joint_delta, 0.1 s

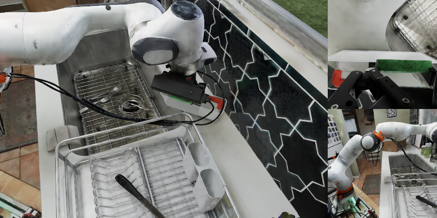R joints -37 49 -23 -51 26 102 -58, 546 -574 325, 15 2 -99, -1 100 2, 68. Camera 11 -739 920, 59 26 -76, 40 -92 0

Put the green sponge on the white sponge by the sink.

R513480494462489524501485
